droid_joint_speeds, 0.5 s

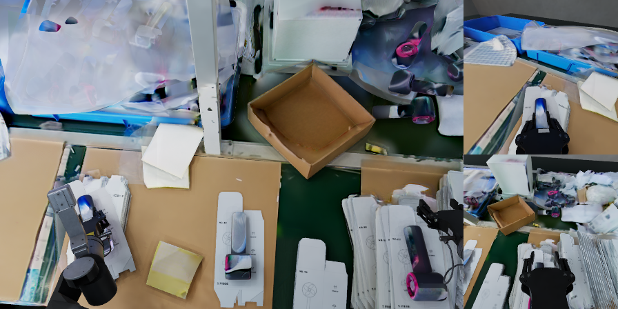R joints -7 76 -6 -128 94 38 -35, 434 -269 159, 69 14 -72, 20 -98 1, 54. L joints 39 33 -14 -116 -62 25 40, 319 478 -2, 60 40 -69, 56 -83 0, 28. Camera 97 93 1052, 38 7 -92, 18 -98 0

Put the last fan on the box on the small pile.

[0.00, 0.00, 0.00, 0.00, 0.00, 0.00, 0.00, 0.22, 0.00, 0.00, 0.01, 0.00, 0.02, -0.01, 0.00, 0.26]
